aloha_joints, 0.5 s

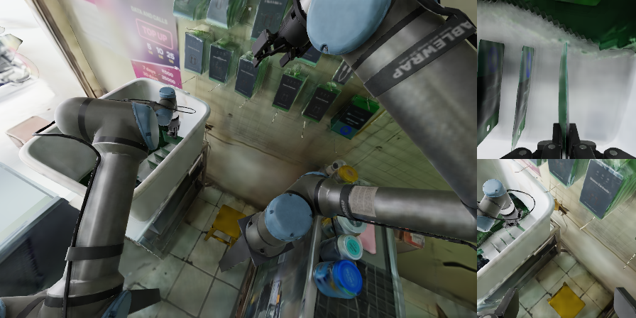R joints -72 -54 -110 -79 84 15, 370 -353 435, 48 3 -88, 2 -100 -2, 88. L joints -110 -163 -52 -56 89 288, 728 -100 -197, 0 -1 -100, 79 -61 0, 9. Camera -59 -40 663, 49 -36 -80, -37 -91 19
[-1.912, -2.844, -0.916, -0.977, 1.547, 5.025, 0.10, -1.251, -0.940, -1.922, -1.385, 1.468, 0.269, 1.00]

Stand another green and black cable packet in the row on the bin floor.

[-1.915, -2.899, -0.884, -0.960, 1.556, 5.178, 0.00, -1.251, -0.940, -1.922, -1.385, 1.468, 0.269, 1.00]
